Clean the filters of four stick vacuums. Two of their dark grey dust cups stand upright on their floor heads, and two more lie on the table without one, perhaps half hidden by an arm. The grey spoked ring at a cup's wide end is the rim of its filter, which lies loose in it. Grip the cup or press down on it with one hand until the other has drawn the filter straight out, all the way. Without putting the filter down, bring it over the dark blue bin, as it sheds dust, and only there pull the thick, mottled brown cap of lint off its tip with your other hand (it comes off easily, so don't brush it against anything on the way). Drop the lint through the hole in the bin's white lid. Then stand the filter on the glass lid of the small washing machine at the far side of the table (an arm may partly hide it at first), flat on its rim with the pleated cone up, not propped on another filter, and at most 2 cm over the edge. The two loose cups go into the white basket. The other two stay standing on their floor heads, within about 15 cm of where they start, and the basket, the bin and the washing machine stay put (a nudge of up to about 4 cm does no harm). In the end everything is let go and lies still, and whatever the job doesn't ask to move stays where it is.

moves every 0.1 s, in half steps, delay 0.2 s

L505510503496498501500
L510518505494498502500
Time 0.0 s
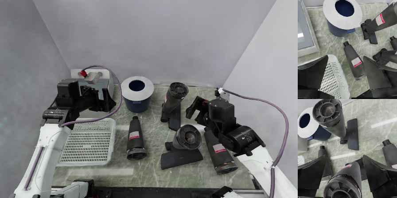C551 R557637345498548587593532484087 L455635358544548576590473466088

L523546511484494503500
L533572516477488506500
L545606521467482509500
L550624523462474513500
L551628525465468516500
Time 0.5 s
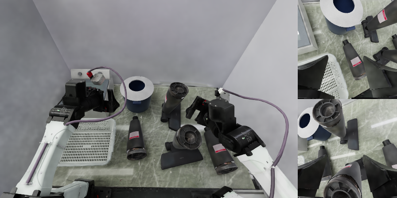C551 R557637345498549587593532484087 L459641359542555573591474468088

L548626528470464517500
L547624526475462519500
L545620527479460520500
L546616524486460520500
L545614521487460519500
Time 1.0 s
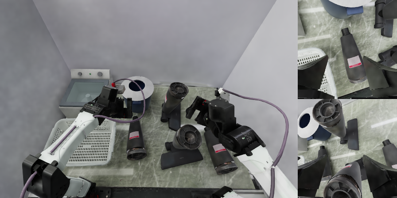C551 R557637345498549587593532484087 L472667360526576560597480484088

L534596518492462515500
L525578517498466513500
L514548516503472508500
L508528516506478504500
L501512515507484502500
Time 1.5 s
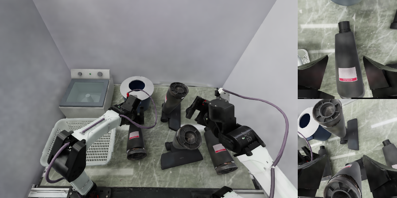C551 R557637345498549587593532484087 L482689360507585552600492500088

L498506511507488502500
L495502510504490501500
L494504508504492501500
L496504506503494501500
L496504506503494501500
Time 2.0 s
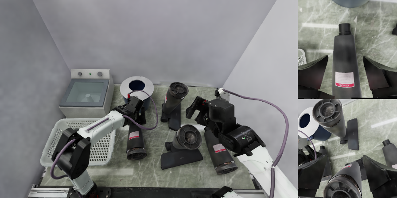C551 R557637345498549587593532484087 L483691362503584554600493506088

L495504504
L497506503
L498506501
L499504498
hold
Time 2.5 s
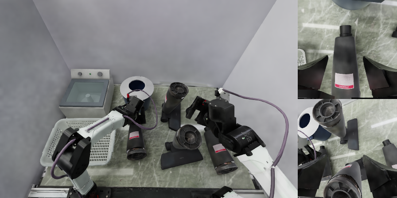C551 R557637345498549587593532484087 L482691362501583556599493508088

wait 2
L499508503
L499516504
L499536509
L503550509500504500500
L503542508
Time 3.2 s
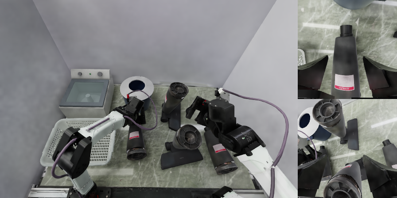C551 R557637345498549587593532484087 L482693362501583555599493509088

L505538509
L507526515
L507526515
L506524511
L505522509
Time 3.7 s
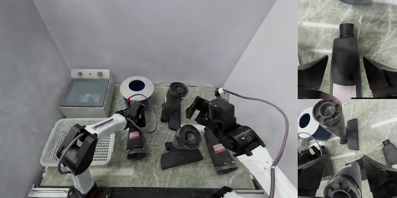C551 R557637345498549587593532484087 L482701363500584555599494509088

L505516509
L505516509
L502518506
L502514506
L501514504
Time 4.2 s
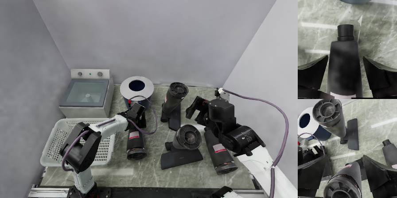C551 R557637345498549587593532484087 L483705364501583555599493509088

L502512506
L501508504
L501506504
hold
hold
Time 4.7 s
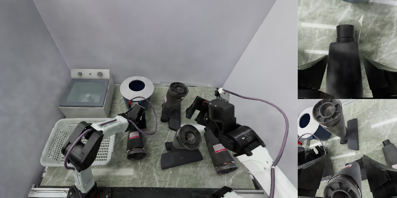C551 R557637345498549587593532484087 L483708364501583556599493509088

hold
hold
L501494489
L502484476502506499500
L503482465502506499500
L506478462503506497500
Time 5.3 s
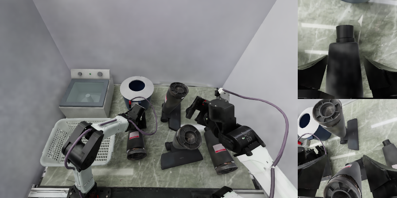C551 R557637345498549587593532484087 L483709363501583555599494508088

L506472466503504497500
L507474477
L506474481
L504476480
L501480485
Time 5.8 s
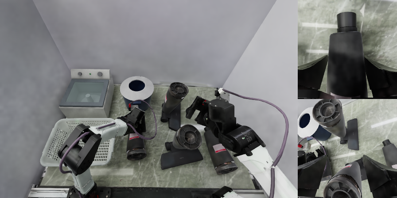C551 R557637345498549587593532484087 L483709359502584555600494506088

L499486490501496497500
L499490496
L499490498
L499488498
L501488496502496499460
L501490496502496499460
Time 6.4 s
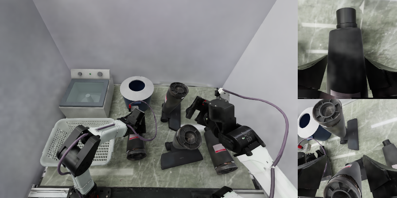C551 R557637345498549587593532484087 L483708357502584555600494505088

L499490496500498500460
L497490497500496500460
L497490497500498500460
L498490494
L497490497
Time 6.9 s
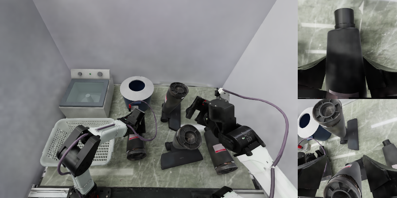C551 R557637345498549587593532484087 L483708357502583555600493506082

L497492497
L500490500
L503490503
L504490505
L505490509505500496490
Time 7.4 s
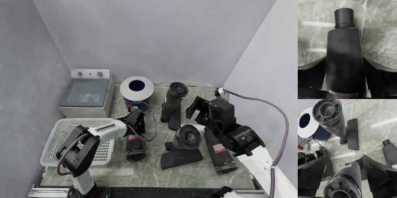C551 R557637345498549587593532484087 L482709356501585553600495507082

L507490508505500496490
L507490508505500496490
L507494508
L505496509
L504498507
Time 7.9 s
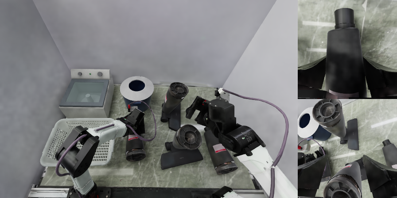C551 R557637345498549587593532484087 L482708356501584554600495507082

L504498507
L503498503
hold
hold
hold
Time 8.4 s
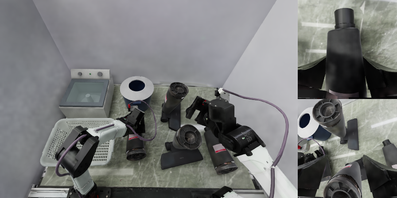C551 R557637345498549587593532484087 L483707357502583555600494507082

hold
R491498499503496497500 L500492500
R482496498506492494500 L500484500
R459490493516480486500 L499466498
R437482490526470478500 L499450498
R415470485539460472500 L501446491490498495490
R406456483549456469500 L504450488482498491490
R401448483557454468500 L505462471465494482490
R399448481559456467500 L503474453450492477490
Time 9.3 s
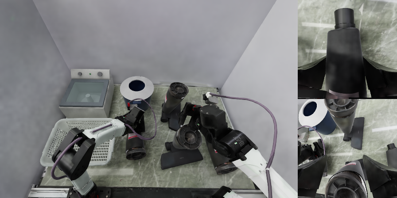C551 R544640341484543589597521507087 L483701357503584555599492507082

R397452478561458469500 L499476448446484472490
R399452475562460471500 L501474447445478468490
R399458469565462474500 L506472460453472467490
R398462467566464476500 L509466478461468467490
R399478463566466476500 L503486495469470470490
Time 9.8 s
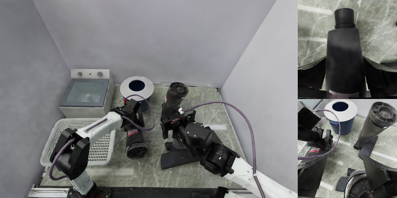C551 R525639334463525589592497539087 L483695353510592539597482517082

R399490458564466478500 L496508506470474474490
R413512454565466480477 L494526502474482479490
R424524450564466485476 L497534499473488484490
R444536447563466487482 L506530494479496488490
R458538445563466491500 L509524490482498489490
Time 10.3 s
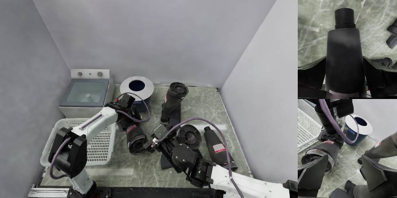C551 R506647325442507581575465556073 L481692354517593532589472535082

R476524449556468498500 L509520490484500491490
R487508454550472504500 L508518493485500492490
R490480465539478510500 L506518494485500492490
R492464471532482514500 L506518494485500494490
R491456480522488516500 L504514494487500494490
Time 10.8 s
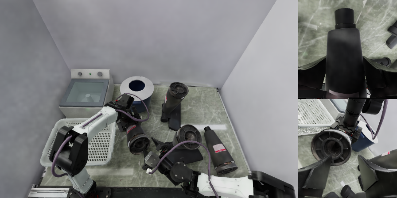C551 R501665317428499570556440557064 L482693354519594529588471537082

R492462484517490513500 L504506494492500496490
R494472487511494509500 L505496496
R494480489508494506500 L503492497
R494486489506496504500 L501494497
R494488489506496504500
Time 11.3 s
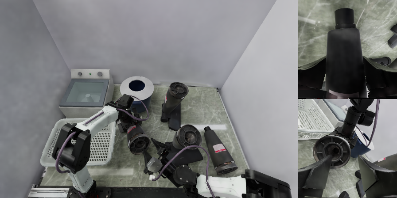C551 R501662315425489565557437554064 L483695354522595524587470539082

R495490491503496503500
R498494494
R500496500
hold
hold
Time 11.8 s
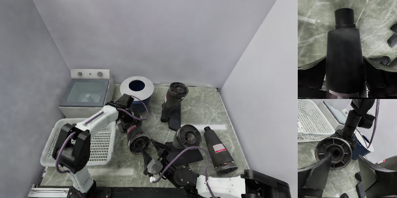C551 R500660314424486564556437554064 L482695353521595523587471539082

hold
hold
hold
hold
hold
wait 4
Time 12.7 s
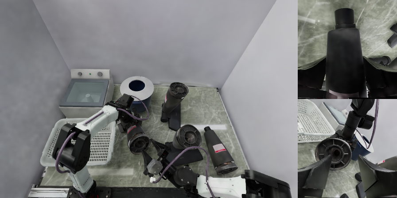C551 R500660313424486563556437554064 L482695353521595523587471539082

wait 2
R496500506
R491498511
R484498522499502498500
R481496530
R479494532
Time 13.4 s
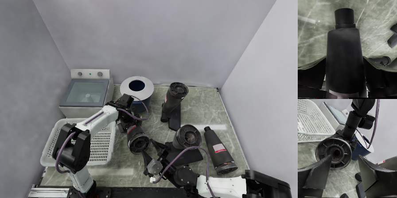C551 R500660313423487563556437554064 L482695353521595523587471539082

R480498528
R482500523
R482502523
R482498523
R483490518502500506500
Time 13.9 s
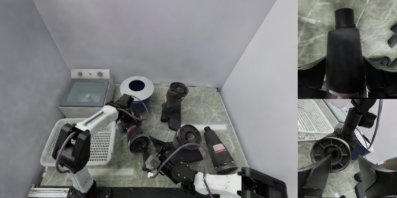C551 R499662318424489564555436554064 L482695353521595523587471539082

R482484517503500508500
R484480516503500509500
R487478517504502511500
R488478515502502512500
R489476510502502512500
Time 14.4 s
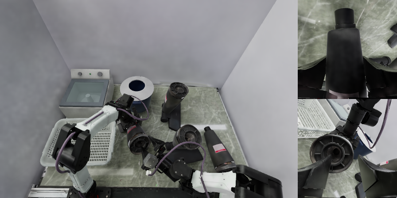C551 R498665320424491564553435554064 L482695353521595524587471539082

R489474510502500512500
R489474510504500511500
R489474510501500510500
R491478510501502510500
R495486504500500506500
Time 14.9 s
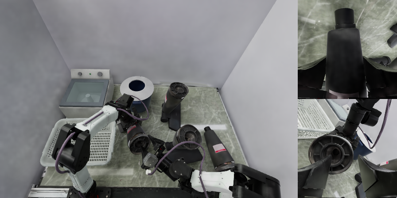C551 R497664320424490564554435554064 L482695353521595524587471539082

R499496503
hold
R500504500
R500504500
R499504498
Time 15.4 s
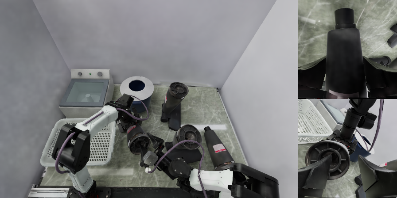C551 R496661321425486564557437553064 L482695353521595524587471539082

R499504498
R499504498
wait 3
R499504498499500498460
R499504498499500498460
R500504500499500498460
R500504500499500498473
R501504502499502498478
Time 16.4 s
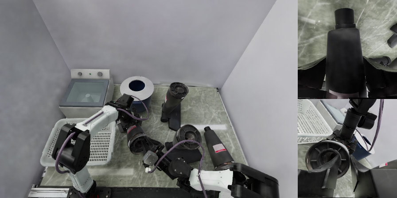C551 R496661321424486564557437553024 L482695353521595524587471539082

R500504500499500498491
hold
hold
hold
R503496490
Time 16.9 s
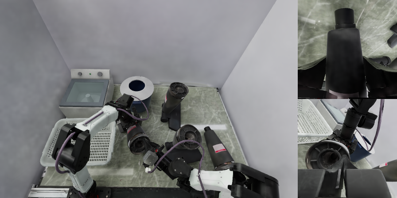C551 R496662321424487564556437554000 L482695353521595524587471539082

R505490484
R513474464
R519454443
R529438423
R538440418
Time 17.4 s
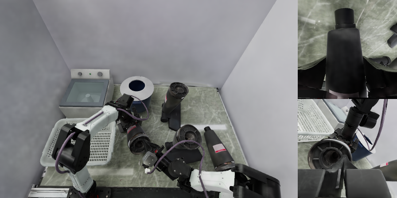C551 R496661319424488564555437555000 L482695353521595524587471539082

R543458420500508494500
R544476424500510487500
R541482429499512485500
R543478433499512485500
R539462459497516491500
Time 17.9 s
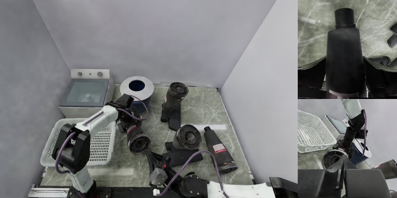C551 R500644299422482560557440556000 L482695353521595524587471539082

R537442485494520496500
R528422533489528504500 L497506510
R521418563484530510500 L495510516
R511424594479532513500 L487508530504500501490
R504434619474534515500 L481504542508498504490
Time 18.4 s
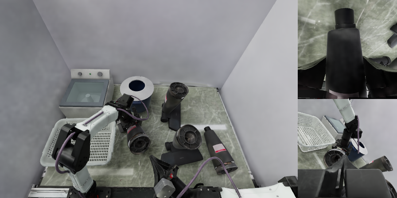C551 R504634294426484566561442554000 L482695353521595524587471539082

R496456630471530514500 L466476543517494507490
R490470632469526515500 L457450540525490511490
R486482634467518515500 L438414529532482514490
R482488633466514518500 L421380522539474514490
R480494635465512520500 L396374506537464515490
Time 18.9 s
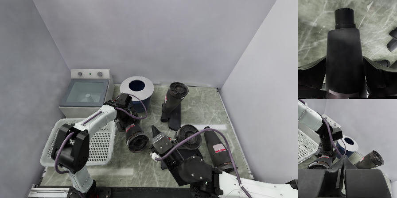C551 R505619319447486584580458543000 L479693356518594529587471540082

R482500635465510522500 L375392492528454514490
R483504637464508525500 L360432480514444516490
R487506637465508527500 L354466469503438516490
R490506639465506529500 L352494468495434516490
R492508638468504530500 L353506465492432515490
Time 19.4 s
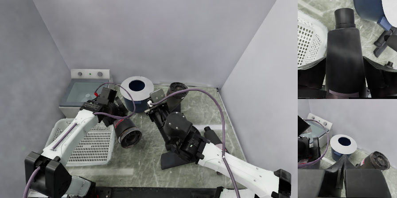C551 R504616352462498593591479537000 L459669356503585553577465553082

R496512637469504532500 L353514470492430515490
R497516636469504534500 L353518472494430515490
R502518630472502535500 L354526473494430515490
R504518625474500536500 L354530475495430516490
R506518604477498533500 L358538474493430517490
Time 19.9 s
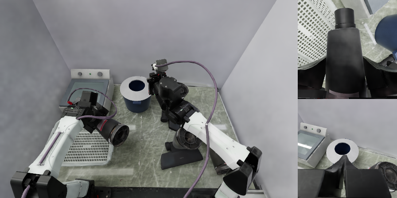C551 R504616380469506595595500531000 L436670350480586547556471578082

R505516585482498529500 L365546474494430519490
R501512552486496522500 L380568475493432522490
R498504530491496516500 L394588479491434524490
R496498512495496510500 L422606493493448522490
R497494503498498507500 L441612505494460519490
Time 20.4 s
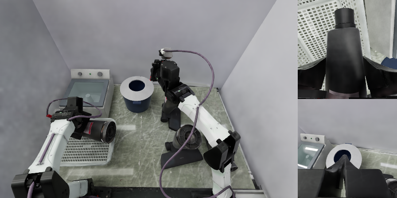C551 R506620400469512594594521528000 L412680342456586528520479596082

R500494500 L457600517499472517490
R503492501 L460594518498480518490
R503492501 L459582516496486520490
R500500500500500500500 L500500500500500500460
L500500500500500500460
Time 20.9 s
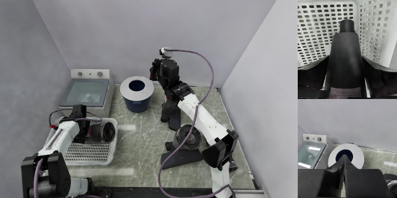C551 R505621400468513594593524528000 L409695343453586521507479598079

L502498493496500499460
L500500494
L498504494
L497504497
L497502497
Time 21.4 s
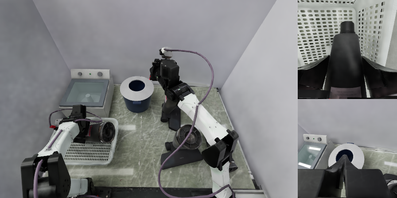C551 R505620400468513594593524528000 L409694344453586523506477597078

L496502499
R491504492501498502540 L496496499
R482508485499498503540 L494490502
R456522462498494507540 L495482504497500497490
R436530441498492511527 L496474508500500494490
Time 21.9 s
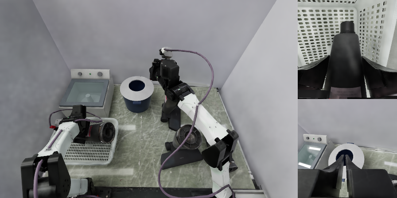C551 R505621400468513594593524528021 L410695343454586522506478597078

R406536409499486517523 L499474509498500488490
R392512387506486525514 L497478503497500484490
R397486376512486534500 L496484499494500483490
R406468378516488541500 L497490499492500484490
R418468382517490543500 L499498498492502488490
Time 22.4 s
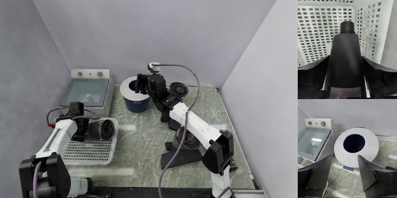C551 R488640386459522589589528535063 L410690344459588522504478597078

R423478385515492544500 L500502500493504492490
R426488381512490542500 L498504501494504496490
R427494379512490542500 L496502501
R432494375511488545500 L494502502
R437490376509488545500 L493500504
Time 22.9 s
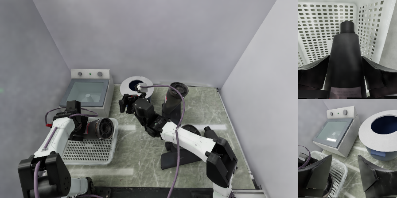C551 R471648365448514584581540543063 L410689344463591520503480598078

R445484375510486547500 L493500504
R449484380507486546500 L497500503
R463484396506490542500
R471486415504492537500
R485488442503496528500
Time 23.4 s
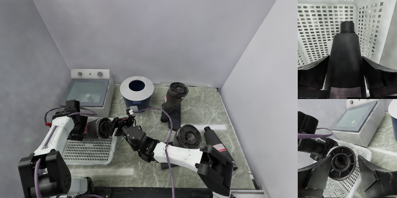C551 R456656339436501577565553554063 L410689344463591519504481598078

R494498462503498520500
R499506479500500513500
R502514489500502506500
R502516489
R502518489
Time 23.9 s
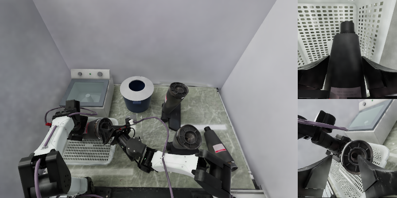C551 R453652333434491575557560556063 L410689344464591519504481598078

R502520489
R502520489
R501518489
R500512494
hold
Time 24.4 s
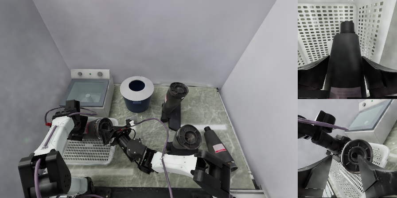C551 R454654332435491575557560556063 L410689344464591519504481598078

hold
hold
hold
hold
hold
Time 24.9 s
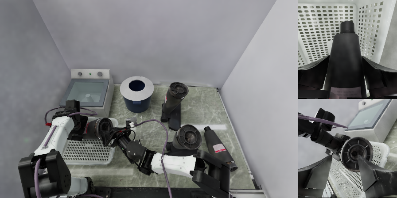C551 R453655331435491575557561556063 L410689344464591519504481598078

R494500506501502497500
R486500513
R475504519503506495500
R465498522503506497500
R469486521504506499500
R474486515
R476488510
R476492510
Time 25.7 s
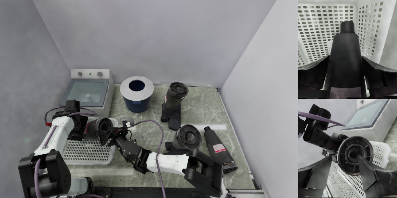C551 R450658334437492577559560554063 L410689344464591519504481598078

R477494508
R479492505
R479490505
R478486503
R482486502
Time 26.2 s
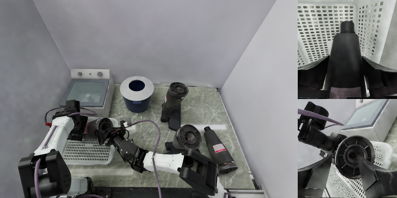C551 R447661335437493578559560553063 L410689344464591519504481598078

R485484501
R488480502
R490476501
R490476501
R490478501
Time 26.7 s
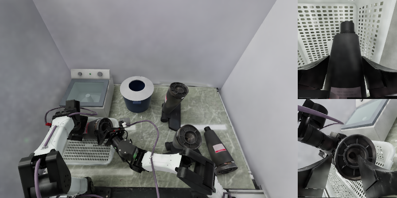C551 R446662335437493578559560553063 L410689344464591519504481598078

R492482501
R496492499
hold
R500506500
hold
